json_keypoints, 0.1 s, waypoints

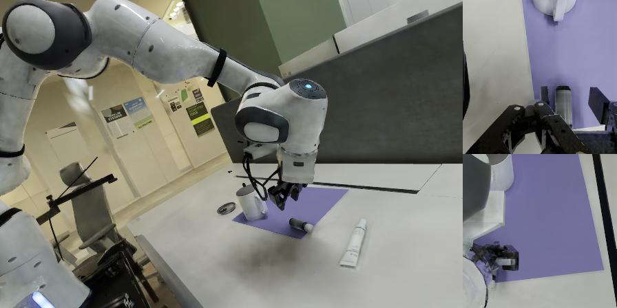R 577 -167 92, 3 58 -82, 100 -8 -1, 49. Camera 180 -693 407, 48 86 -19, 77 -51 -39
{"arm": {"points": [573.2, -236.0, 189.7, 543.0, -164.1, 92.3, 611.5, -169.4, 91.4]}}

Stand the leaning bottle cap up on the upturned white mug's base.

{"arm": {"points": [574.7, -257.9, 189.3, 544.7, -189.5, 89.3, 613.7, -194.7, 88.9]}}
